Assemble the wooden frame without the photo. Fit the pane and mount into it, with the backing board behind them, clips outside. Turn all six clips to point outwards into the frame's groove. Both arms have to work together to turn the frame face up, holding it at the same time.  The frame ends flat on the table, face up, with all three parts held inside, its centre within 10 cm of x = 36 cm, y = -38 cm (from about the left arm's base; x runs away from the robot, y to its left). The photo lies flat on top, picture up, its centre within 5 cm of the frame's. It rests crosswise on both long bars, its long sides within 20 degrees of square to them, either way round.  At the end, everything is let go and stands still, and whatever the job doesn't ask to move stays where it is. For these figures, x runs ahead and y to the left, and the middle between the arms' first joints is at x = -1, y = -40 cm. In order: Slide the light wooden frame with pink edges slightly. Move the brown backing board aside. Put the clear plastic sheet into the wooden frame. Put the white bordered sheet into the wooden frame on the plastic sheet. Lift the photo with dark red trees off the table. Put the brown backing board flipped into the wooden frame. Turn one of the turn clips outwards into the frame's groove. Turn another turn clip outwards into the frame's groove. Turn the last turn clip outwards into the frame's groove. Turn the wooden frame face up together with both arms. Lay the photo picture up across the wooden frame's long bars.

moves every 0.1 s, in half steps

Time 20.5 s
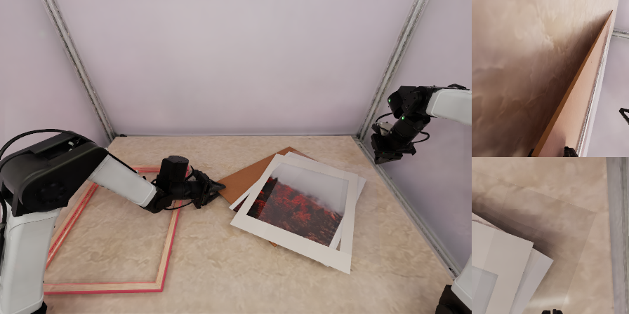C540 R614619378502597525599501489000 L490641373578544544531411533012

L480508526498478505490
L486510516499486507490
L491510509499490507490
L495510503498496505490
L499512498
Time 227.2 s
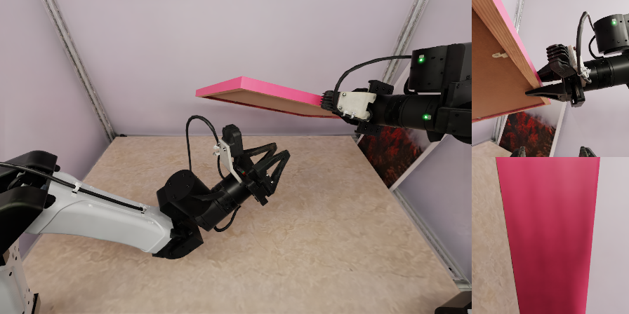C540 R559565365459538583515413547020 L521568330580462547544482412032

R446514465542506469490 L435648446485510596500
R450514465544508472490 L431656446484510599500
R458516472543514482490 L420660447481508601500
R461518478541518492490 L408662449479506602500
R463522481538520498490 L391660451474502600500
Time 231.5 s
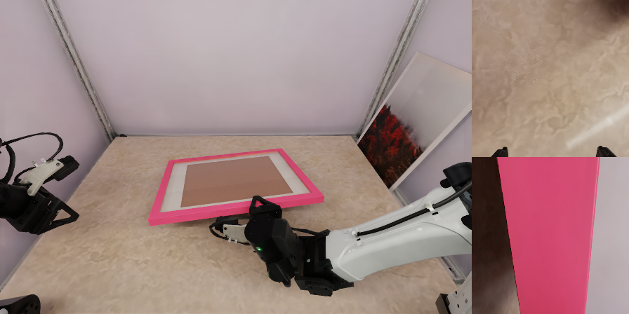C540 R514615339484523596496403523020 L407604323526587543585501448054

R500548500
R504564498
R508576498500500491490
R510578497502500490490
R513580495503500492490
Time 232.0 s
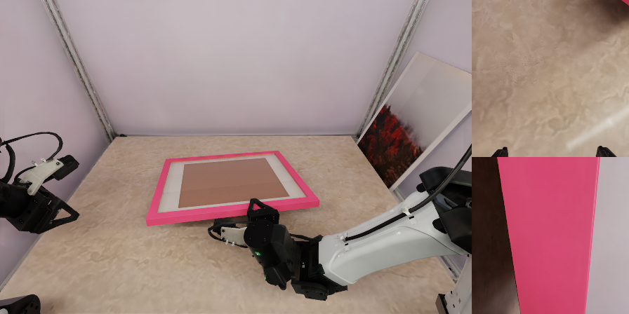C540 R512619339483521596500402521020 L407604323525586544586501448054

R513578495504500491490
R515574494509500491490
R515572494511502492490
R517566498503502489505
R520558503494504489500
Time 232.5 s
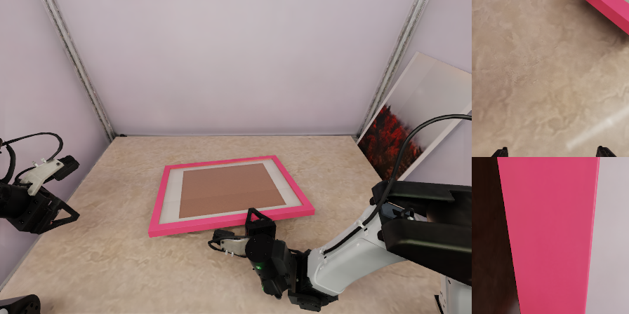C540 R511627338481518597499402518020 L407604323525586543586501448054

R520552508485504490514
R517558507478502489508
R515564508473500487519
R519572510470498477510
R521580509464494471522
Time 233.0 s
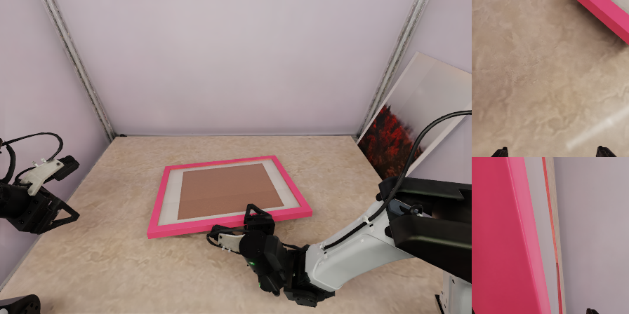C540 R510627339482522596507403524043 L407604323525586543586501448054

R523586510461494469514
R524584508455492465518
R527580504449492464510
R530576500442490463515
R532574497437490463510
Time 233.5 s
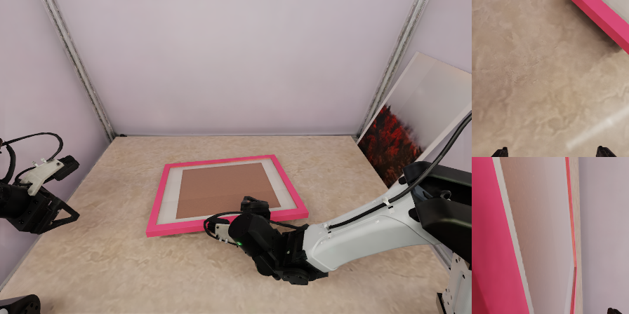C540 R508628342481539590505409541069 L407604323525586543586501448054

R538578491434490460515
R543582487431490459510
R548586475433490459511
R551588464436490459505
R555586450444492462500
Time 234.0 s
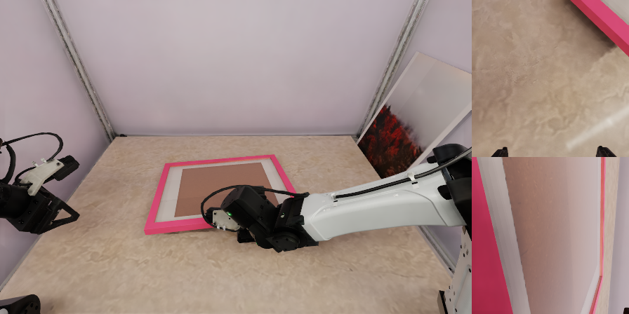C540 R507628344481561576499422563086 L407604323525586543586501448054

R556584439449492464500
R559578435453494466500
R555572433455494467500
R551556430461494469494
R548544425466492470494
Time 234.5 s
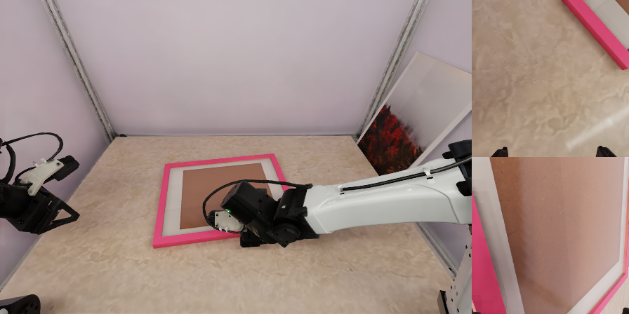C540 R508628339481571568499431572083 L407604323525586543586501448054

R559540415473492467483
R564542407479490464486
R569538407482492462478
R579540413487496459486
R584562436486498453491
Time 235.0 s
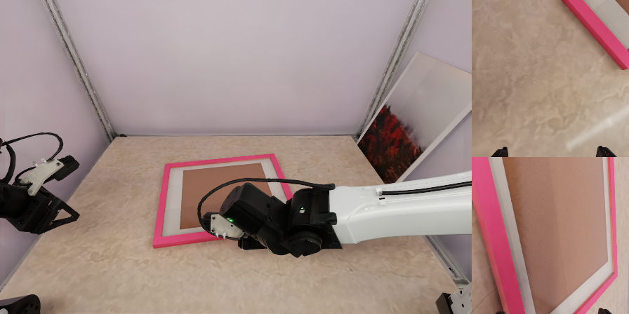C540 R506616328474569568503430572055 L407604323525586543586501448054

R585584455485498449500
R582600470484498448500
R581604478482498449500
R576604478482496449500
R574604477482496449500
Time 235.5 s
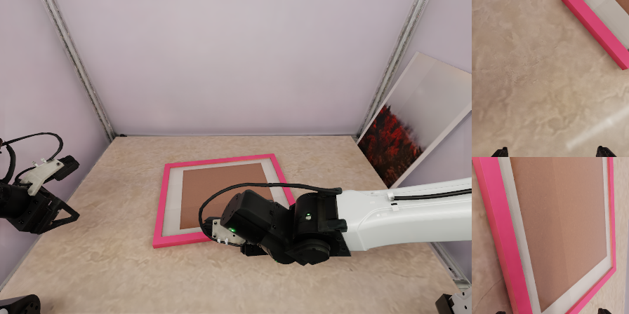C540 R508616325476569568501430572055 L407604323525586543586501448054

R570594479482496453500
R554576483486496460500
R541556487488496468500
R528534492491496478500
R518516495493498488500
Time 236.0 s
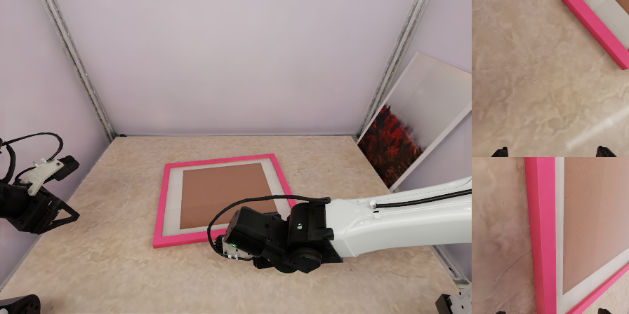C540 R515627322488577563488436576055 L407604323525586543586501448054

R510504497497498495500
R504500498
hold
R498496501
R498494501
R498494501
R498494501
R498494501
R496494502
R496494502
R496494502
R534474525508516520500
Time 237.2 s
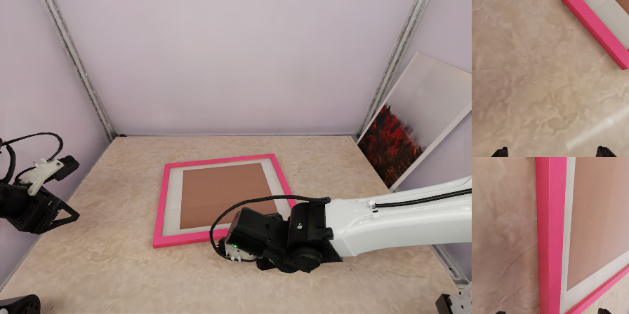C540 R517628322489578562486437576055 L407604323525586543586501448054

R572454550518532538500
R604434572526546554491
R607412588533554566491
R598408591537556571490
R597416589537554571500
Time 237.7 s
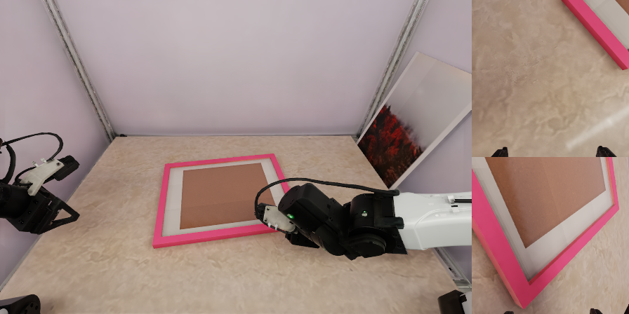C540 R539619334487566574524429567044 L407604323525586543586501448054

R600426583535552567493
R602432577535550567495
R603438570535546565500
R603444563535542565500
R603454554533536562500
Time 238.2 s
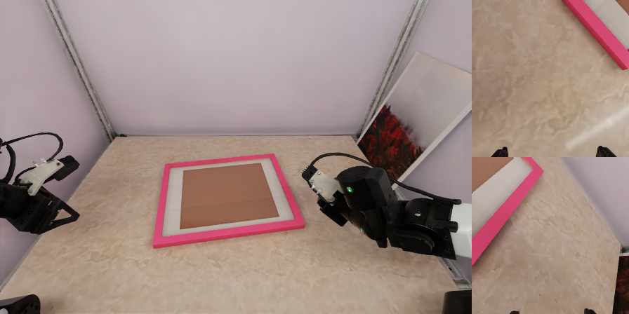C540 R564611346496547588565435539038 L407604323525586543586501448054

R600460549534532561500
R599468543533526559500
R599474538534522557500
R598474536534518557500
R597472535536516556500
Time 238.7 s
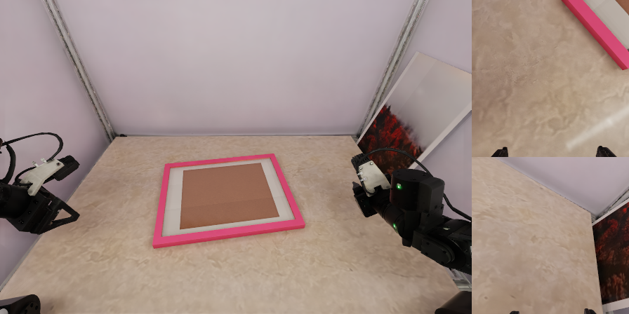C540 R590612352507534594587453510038 L407604323525586543586501448054

R594470536538514555500
R593470535540512554500
R592472537540512551500
R594474536540512549500
R595470538541512548500
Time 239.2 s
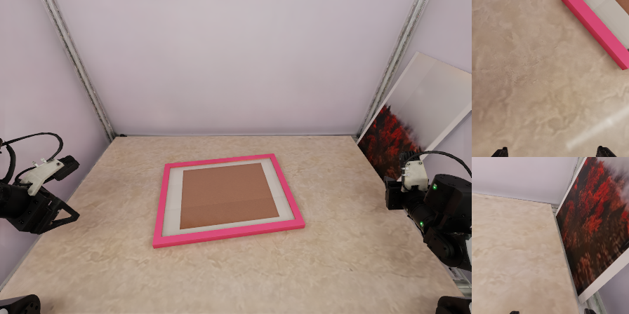C540 R615614357519524595597478486038 L407604323525586543586501448054

R598464536544512549500
R594462536544510545500
R589458539543508538500
R574448547542504528500
R566446549538500521500
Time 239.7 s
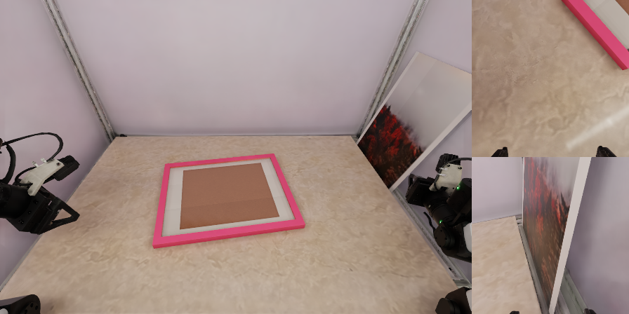C540 R635617361529517594595505470038 L407604323525586543586501448054

R551454545532496513500
R544464540524494508500
R537474539517492502500
R537478539514492501500
R524478533513492500500
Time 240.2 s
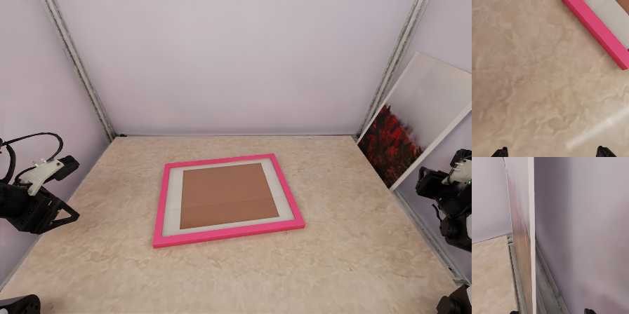C540 R645615366529512595594511469038 L407604323525586543586501448054

R510480524511492499500
R498480517511492499500
R497480515511494499500
R499480514510496497500
R500482513508496498500
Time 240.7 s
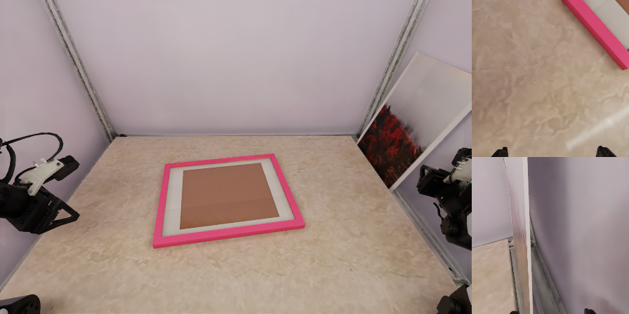C540 R646615367528510596595512471038 L407604323525586543586501448054

R500484513506496499500
R498486510506496499500
R498494505
hold
hold
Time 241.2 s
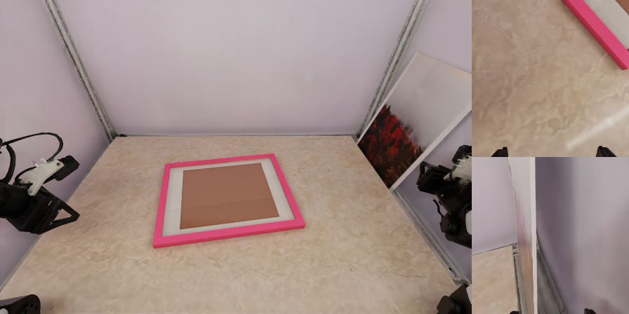C540 R646613368526507596596512473038 L407604323525586543586501448054

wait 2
R501500515
R500500530500498500500
R498500544
R492506549498496501500
R490510537
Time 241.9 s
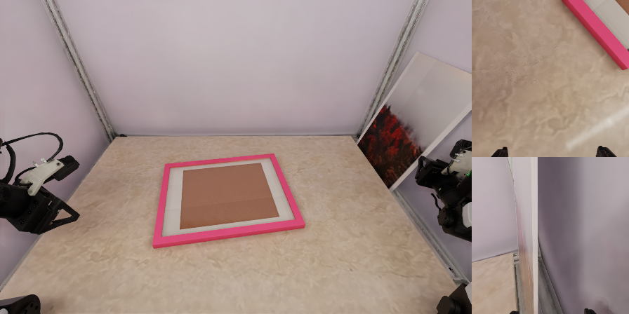C540 R646611374524504597596512475038 L407604323526586543586501448054

R492512531
R496514527495500503500
R497516529496500505500
R497516524494500506500
R490518515493498504484
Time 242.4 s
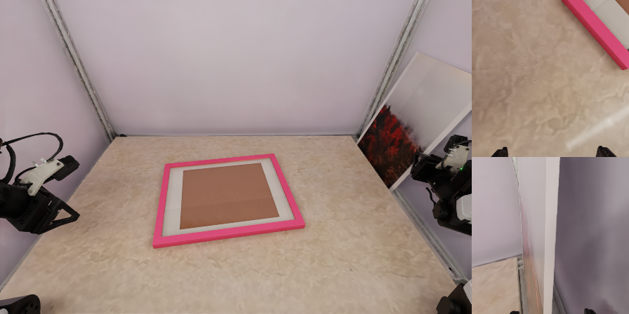C540 R646611379523503597597512477035 L407604323526586543586501448054

R481514508495492503484
R480514506495492503489
R480512504496490502486
R473512505496486502487
R475512504496486502492
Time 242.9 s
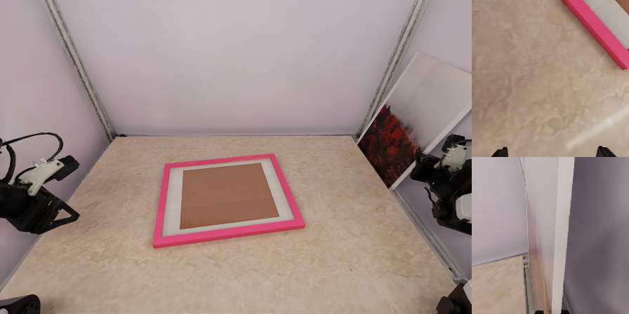C540 R644611380519504598597512481008 L407604323526586543586501448054

R477512503496490502492
R481512503496492502492
R486512503
R488512502
R488512502
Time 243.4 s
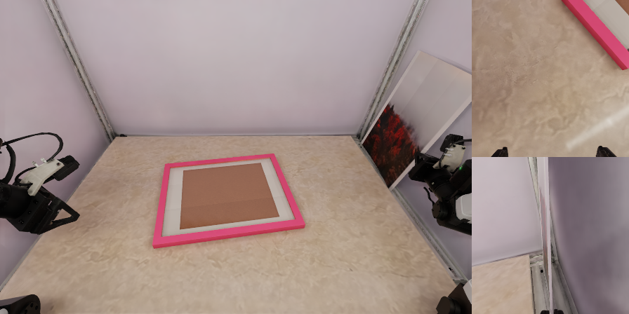C540 R643611380516503599598513484002 L407604323526586543586501448054

R489512501
R493512499
R495512498
R496512500
R495512498
R496512500
R497512499
R499512498
R499510498
R499510498
R499510498
R499510498
R499510498
R499510498
R499510498
R499486498
R496462497
R487434498
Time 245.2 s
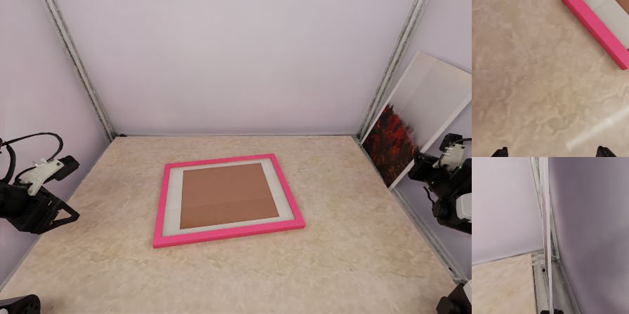C540 R642610380515505599598513485002 L407604323526586543586501448054

R478410498
R455384501
R435360505509502500500
R413346510509496504500
R420340506507496505500
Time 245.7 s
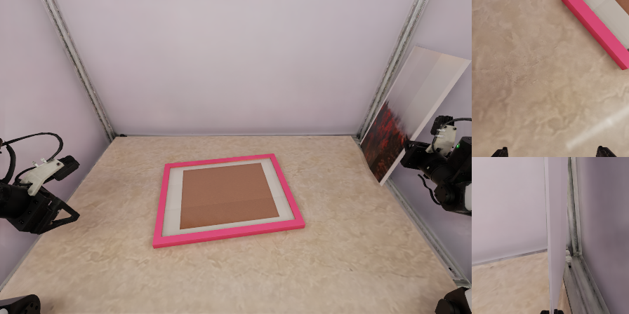C540 R626598380507513599599514491002 L407604323526586543586501448054

R434356503497490515500
R436374500488482524500
R431398498477470534500
R418414496470460541500
R409422494465452545500
